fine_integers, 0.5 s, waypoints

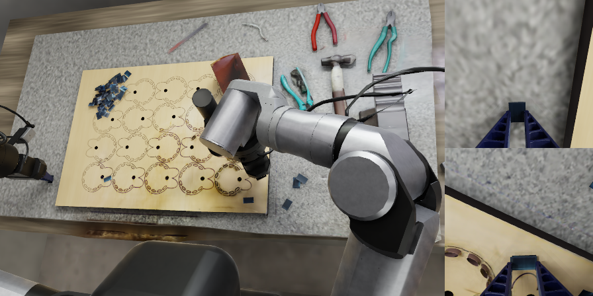R 351 -30 34, 0 0 -100, -86 -50 0, 24. L 309 578 12, 0 0 -100, 0 -100 0, 15. Camera 143 -203 870, 28 29 -92, 8 -96 -27
35077,-3004,3351,27227,-15671,-6,2449,30934,57823,1227,-31387,-65,0,1494

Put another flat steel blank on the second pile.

35195,-4155,5888,28017,-14298,-90,2930,30656,54043,5909,-31357,-1567,-63,0
